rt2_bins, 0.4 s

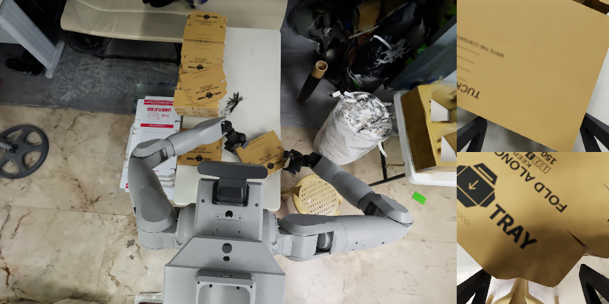R 404 -310 50, 14 53 -84, 97 -24 1, 82. L 469 -40 40, -30 -45 -84, -83 55 1, 84. Camera -5 6 1470, 30 1 -95, 8 -100 1

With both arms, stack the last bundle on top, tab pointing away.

0 130 145 134 135 125 131 24 119 110 135 121 132 124 19
